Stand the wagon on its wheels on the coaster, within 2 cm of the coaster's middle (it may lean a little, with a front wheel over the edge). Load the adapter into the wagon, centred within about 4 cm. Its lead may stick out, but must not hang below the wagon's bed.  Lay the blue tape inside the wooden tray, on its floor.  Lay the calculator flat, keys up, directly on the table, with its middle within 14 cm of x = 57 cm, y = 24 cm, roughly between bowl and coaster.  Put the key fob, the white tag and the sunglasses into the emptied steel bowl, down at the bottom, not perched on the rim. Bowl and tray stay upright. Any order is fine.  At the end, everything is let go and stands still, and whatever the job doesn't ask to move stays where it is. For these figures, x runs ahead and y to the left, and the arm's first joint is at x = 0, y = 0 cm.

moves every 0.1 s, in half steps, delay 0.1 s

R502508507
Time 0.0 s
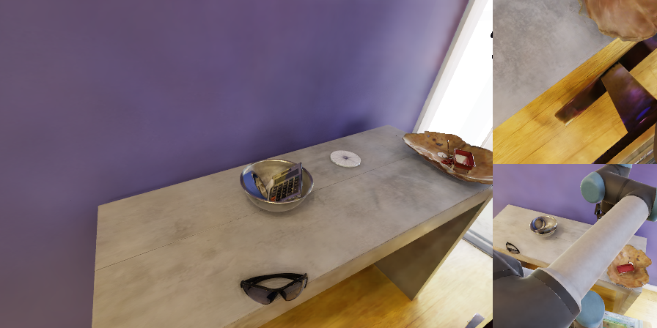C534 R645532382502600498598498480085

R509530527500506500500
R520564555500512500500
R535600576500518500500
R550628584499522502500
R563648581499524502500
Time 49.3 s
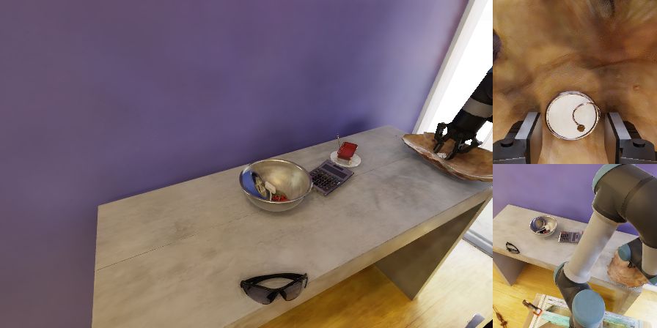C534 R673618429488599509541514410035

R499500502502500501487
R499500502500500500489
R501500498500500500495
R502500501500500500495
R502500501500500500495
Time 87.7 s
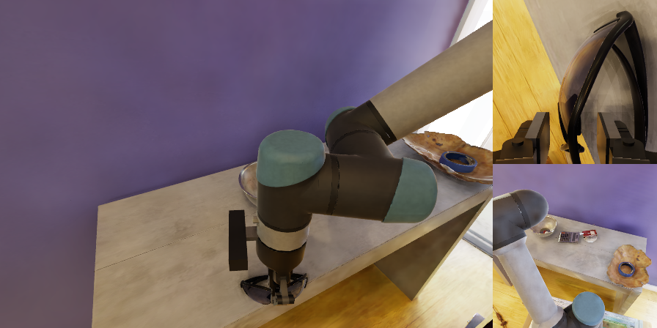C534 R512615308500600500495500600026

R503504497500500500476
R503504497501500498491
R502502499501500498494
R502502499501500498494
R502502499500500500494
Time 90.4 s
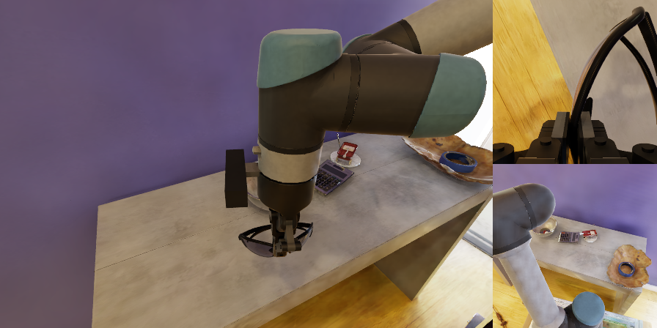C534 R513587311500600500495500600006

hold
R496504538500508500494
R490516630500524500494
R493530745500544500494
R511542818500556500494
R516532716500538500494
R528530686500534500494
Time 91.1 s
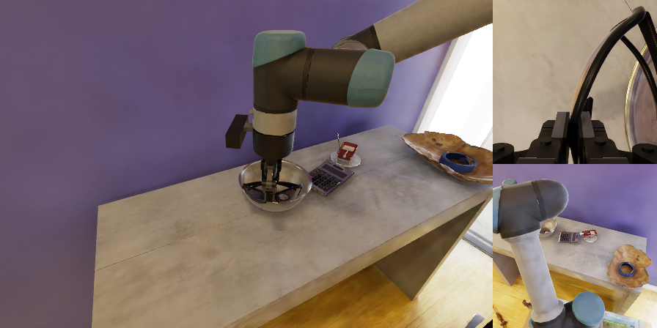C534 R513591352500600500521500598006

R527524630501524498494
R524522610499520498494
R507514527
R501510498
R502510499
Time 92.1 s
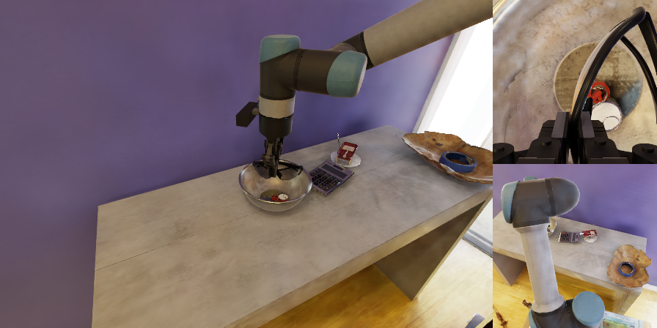C534 R516595374500600500534500594006

hold
R500512500
R501524498
R501534498
R501536498
R501536498
R503530497
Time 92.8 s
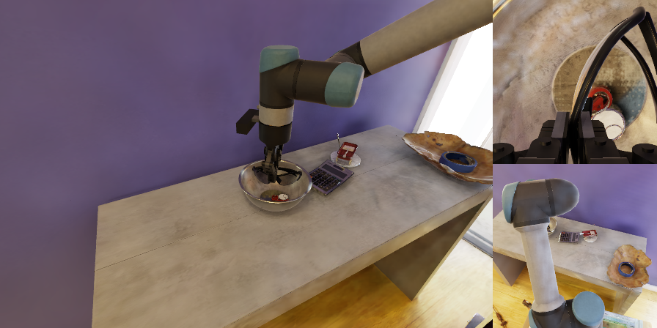C534 R516600374500600500534500594006

R503530497
R503532497
R501536496
R501536496
R501536496
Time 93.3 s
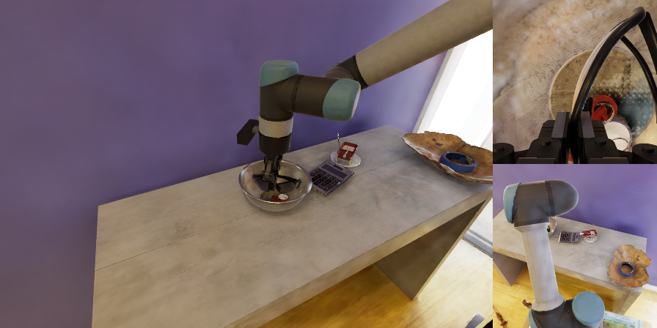C534 R516607374500600500534500594006

R501530496
R501518496500500500522
R501506496500500500522
R503502497500500500522
R501502496500500500510
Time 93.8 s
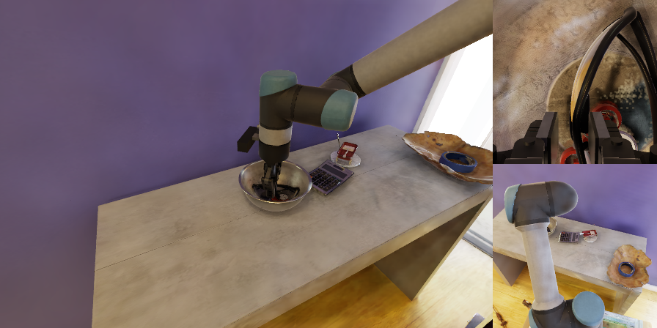C534 R516611374500600500534500594023

R501502496
hold
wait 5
R500468500
R500438500
R500396500
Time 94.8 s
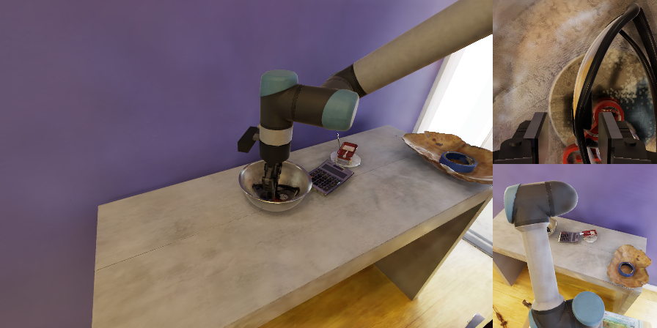C534 R517609374500600500534500594029

R498374501
R516364496502500501522
R534370489502500501522
R532418490500500500520
R513462497499500502507
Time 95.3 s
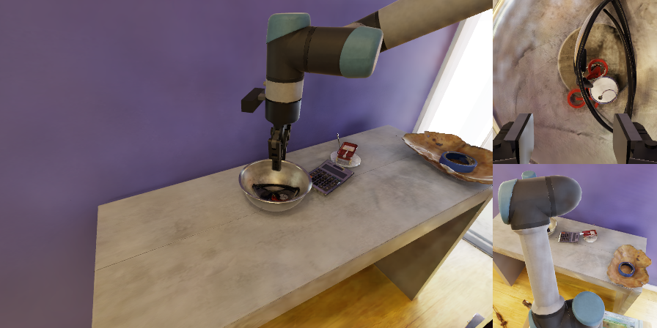C534 R520584372501600500534500594047

R499496504
R501498504
R501496504
R501496504
R499496504
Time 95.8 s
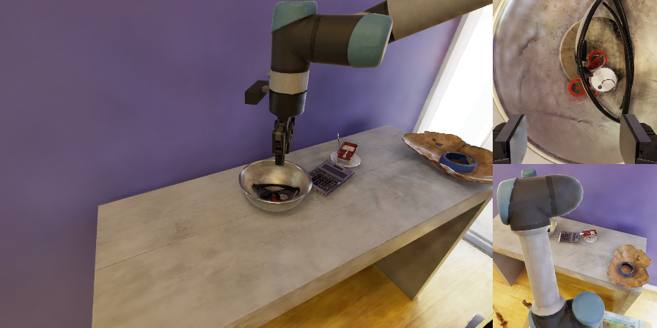C534 R521581372500600500534500594051

hold
hold
hold
hold
hold
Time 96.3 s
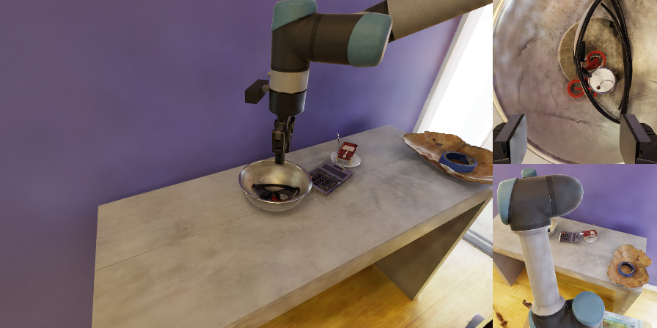C534 R521581372500600500534500594051

hold
hold
hold
hold
hold
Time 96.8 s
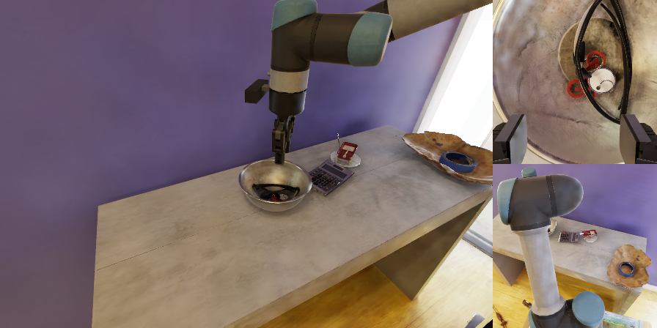C534 R521581372500600500534500594051

hold
hold
hold
hold
hold
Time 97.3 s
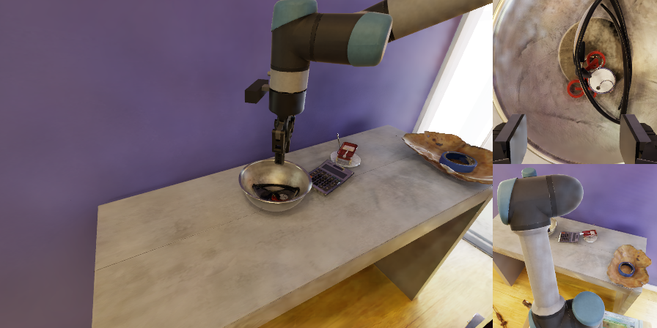C534 R521581372500600500534500594051

done
